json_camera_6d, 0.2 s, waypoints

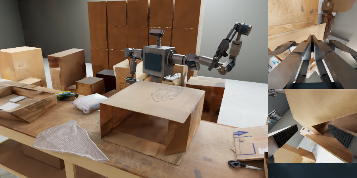R 301 65 1836, 53 38 -76, -58 81 -1, 92. L 519 -141 1369, -55 83 -11, -38 -36 -85, 0. Camera 862, 0 -94 -34
{"right": {"position": [0.301, 0.065, 1.836], "rotation": [-0.613, -0.445, -0.653, -0.584, 0.812, -0.006], "gripper": 0.092}, "left": {"position": [0.519, -0.141, 1.369], "rotation": [0.746, 0.427, -0.510, -0.377, -0.360, -0.853], "gripper": 0.000}}

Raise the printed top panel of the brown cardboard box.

{"right": {"position": [0.310, 0.071, 1.828], "rotation": [-0.620, -0.448, -0.644, -0.582, 0.813, -0.006], "gripper": 0.092}, "left": {"position": [0.521, -0.142, 1.369], "rotation": [0.748, 0.424, -0.510, -0.377, -0.362, -0.853], "gripper": 0.000}}
